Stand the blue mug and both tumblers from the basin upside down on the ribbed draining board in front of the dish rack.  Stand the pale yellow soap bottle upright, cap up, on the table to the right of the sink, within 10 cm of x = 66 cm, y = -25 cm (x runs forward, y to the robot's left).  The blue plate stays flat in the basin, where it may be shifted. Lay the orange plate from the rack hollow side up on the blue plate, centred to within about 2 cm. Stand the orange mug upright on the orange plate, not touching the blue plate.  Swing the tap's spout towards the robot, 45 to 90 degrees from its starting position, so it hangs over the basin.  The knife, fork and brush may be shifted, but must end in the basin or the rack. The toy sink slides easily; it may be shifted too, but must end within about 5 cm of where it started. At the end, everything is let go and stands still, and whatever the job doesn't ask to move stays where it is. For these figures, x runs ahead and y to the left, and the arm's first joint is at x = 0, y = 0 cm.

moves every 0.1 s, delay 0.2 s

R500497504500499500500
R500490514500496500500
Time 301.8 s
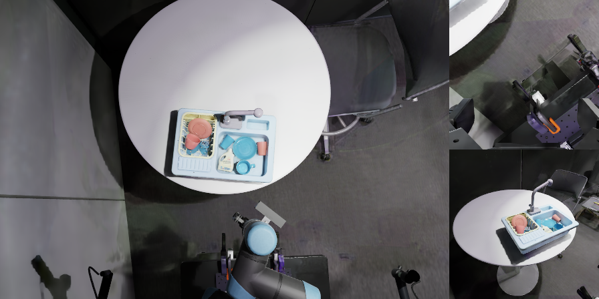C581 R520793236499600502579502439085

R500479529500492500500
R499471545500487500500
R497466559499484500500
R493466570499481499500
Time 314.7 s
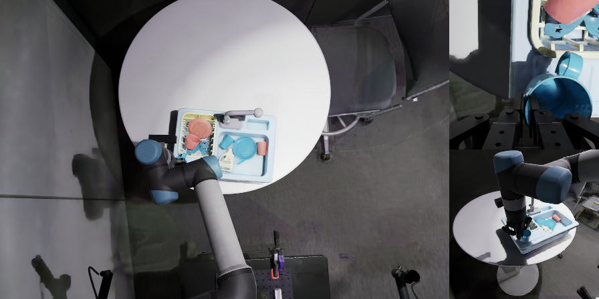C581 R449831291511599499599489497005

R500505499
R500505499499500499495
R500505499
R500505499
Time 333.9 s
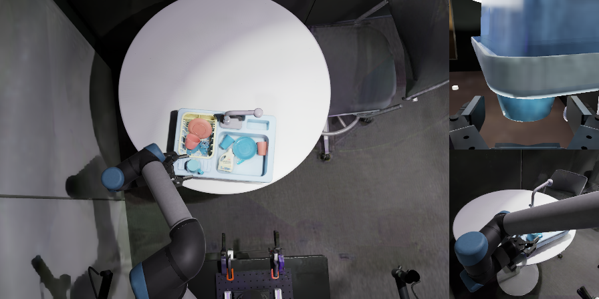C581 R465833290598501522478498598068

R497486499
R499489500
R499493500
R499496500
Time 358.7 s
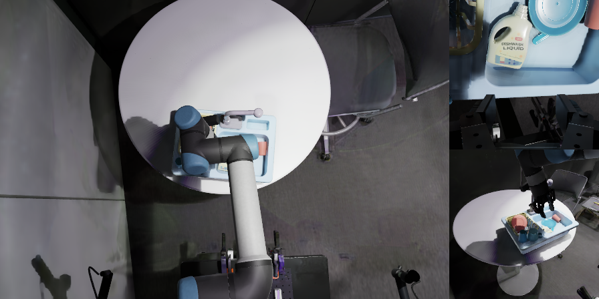C581 R494819296533590472594469511051

R501503501501501501500
R502510505504503502500
R504520510507505505500
R507528515510508507500
R510533518512509510500
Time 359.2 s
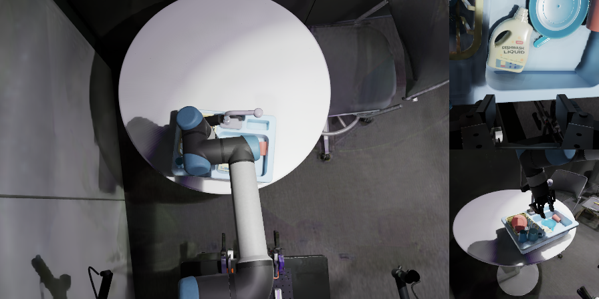C581 R494822297531592474595471508051

R511534519514511511500
R512533519515510511500
R512530517516510511500
R512525515515508510500
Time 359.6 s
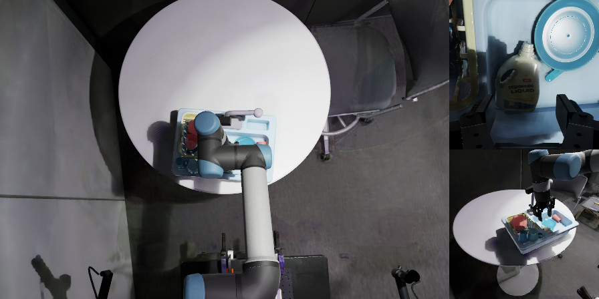C581 R498833303516598486598482493051

R511519512513507508500
R509513509510506506500
R506508505506504504500
R503503502503502502500
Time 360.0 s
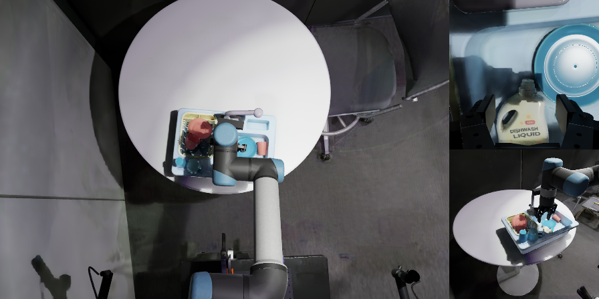C581 R502842309504600503598497481051

hold
hold
hold
hold
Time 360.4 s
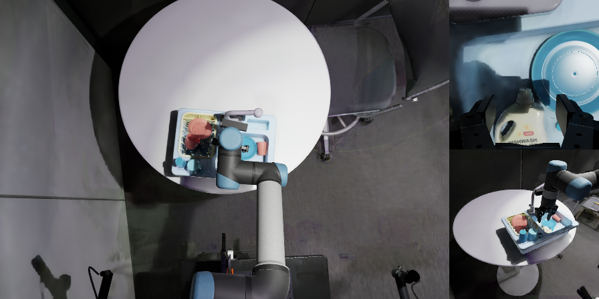C581 R503844310502600507598500479051

R500494500
R500489500
R500484500
R500484501
R500484501500497500500
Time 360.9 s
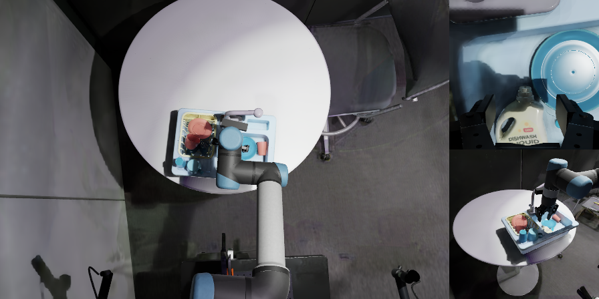C581 R503841309502600506598500479051

R500486502500494500500
R499489502500487500500
R499492502500482500500
R500494502500478501500
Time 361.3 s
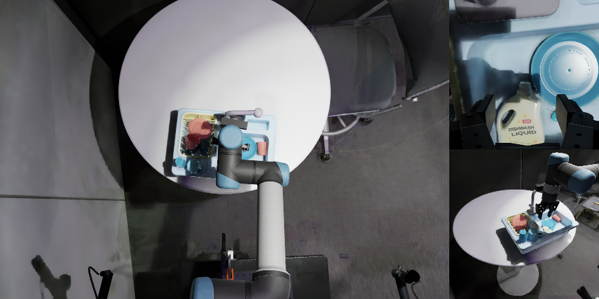C581 R503837309501600506599500484051

R500494502499478501500
R500494502499478501500
R500494502500478500500
R500495502500478500500
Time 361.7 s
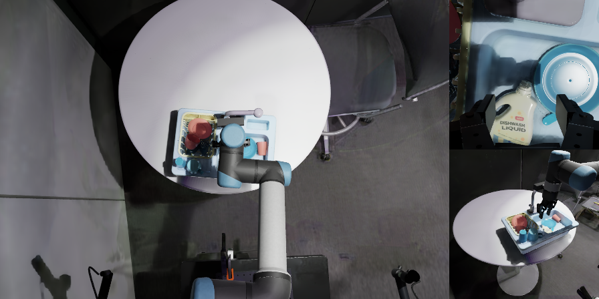C581 R503835310499600505600501510051

R500495502500478500500
R500495502500478501500
R500495502500478501500
R500495502500478501500
